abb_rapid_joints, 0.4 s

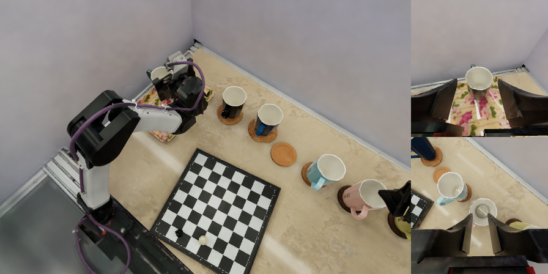R joints -10 117 107 -41 -39 -37, 519 -298 189, 59 54 -60, 67 -74 -1, 33. L joints -7 118 65 57 -84 1, 450 419 166, 24 97 0, 97 -24 4, 88. Camera 142 -1 762, 32 27 -91, 62 -78 -1
T_ROB_R: MoveAbsJ [-9.6,116.6,107.1,-40.5,-38.8,-37.2], vmax, fine, tool0;
T_ROB_R: g_MoveTo 33.4;
T_ROB_L: MoveAbsJ [-7.2,118.3,64.8,56.9,-83.6,1.0], vmax, fine, tool0;
T_ROB_L: g_MoveTo 87.9;

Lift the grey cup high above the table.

T_ROB_R: g_MoveTo 34.4;
T_ROB_L: MoveAbsJ [-7.1,118.3,64.1,55.0,-81.4,0.4], vmax, fine, tool0;
T_ROB_L: g_MoveTo 88.6;
